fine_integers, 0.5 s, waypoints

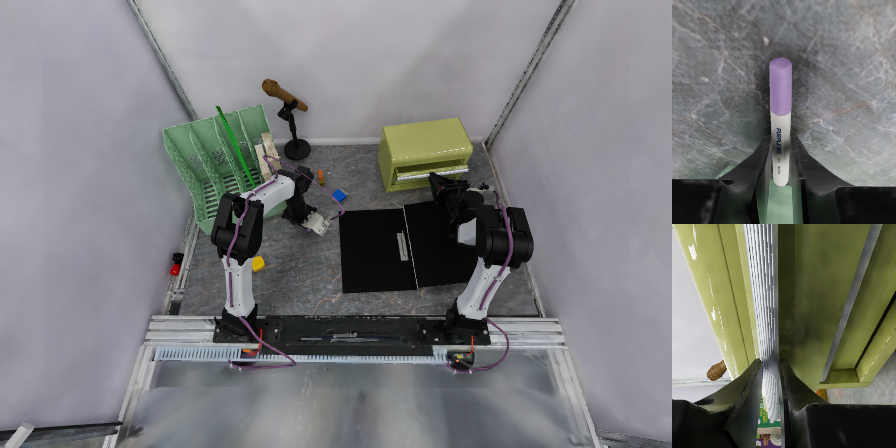R 477 -286 130, 99 15 -5, -6 1 -100, 13. L 372 185 15, -5 -7 -100, -83 55 0, 12. Camera -165 7 948, 49 3 -87, 1 -100 -3
47747,-28596,13022,-13074,11416,-10604,1278,37216,18511,1531,14506,-26986,608,1168

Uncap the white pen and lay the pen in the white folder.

42025,-29424,13243,-13114,11329,-10542,0,37216,18511,1531,14537,-26982,623,0
